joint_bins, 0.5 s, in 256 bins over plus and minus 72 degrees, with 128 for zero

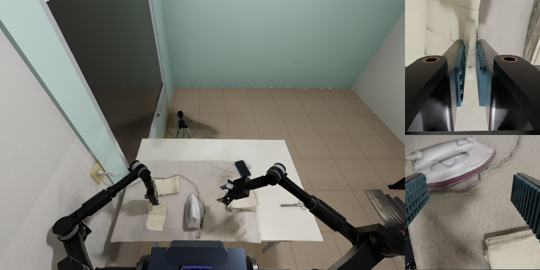R joints 10 31 -105 113 65 -28, 412 -114 270, 18 55 -81, 95 -30 1, 68. L joints 5 49 -81 94 -86 38, 447 285 64, 0 0 -100, 98 21 0, 8. Camera -60 -15 1257, 68 1 -73, 1 -100 0

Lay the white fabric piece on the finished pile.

128 128 128 128 128 128 209 105 134 137 113 109 148 0
